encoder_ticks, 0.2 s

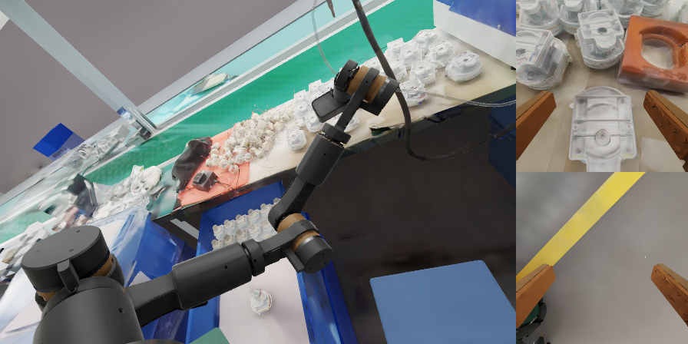R joints 116 -88 73 77 -10 -51 -159, 358 -433 -393, 24 -3 -97, 0 -100 4, 72. L joints -7 102 -76 -61 37 100 -60, 785 478 67, 42 56 -71, 81 -59 1, 62. Base. Head 53 58. Camera 332 36 511, 24 76 -61, 61 -60 -51
3372,1048,2882,2929,1934,1468,243,72,1966,3206,1186,1354,2467,3182,1370,62,0,0,2048,2648,2714

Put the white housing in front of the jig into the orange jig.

3372,1048,2882,2929,1934,1468,243,72,1974,3206,1188,1363,2469,3170,1355,62,0,0,2048,2648,2714
